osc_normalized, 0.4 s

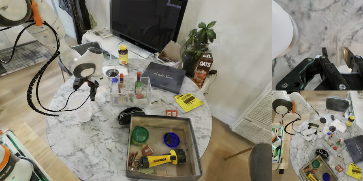R 498 126 37, -15 14 -98, 75 66 -2, 35. Camera 133 -465 742, 59 41 -70, 59 -81 3

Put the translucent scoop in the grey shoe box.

[0.001, 0.004, -0.032, 0.006, -0.005, -0.004, 0.22]
